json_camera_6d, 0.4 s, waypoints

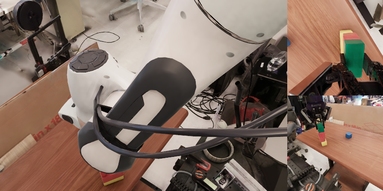R -94 173 703, 0 68 73, 33 69 -64, 29. Camera 741, 0 -68 -73
{"arm": {"position": [-0.094, 0.173, 0.703], "rotation": [0.943, -0.243, 0.227, 0.333, 0.689, -0.644], "gripper": 0.029}}

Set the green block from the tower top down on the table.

{"arm": {"position": [-0.093, 0.171, 0.703], "rotation": [0.941, -0.247, 0.230, 0.338, 0.690, -0.640], "gripper": 0.000}}
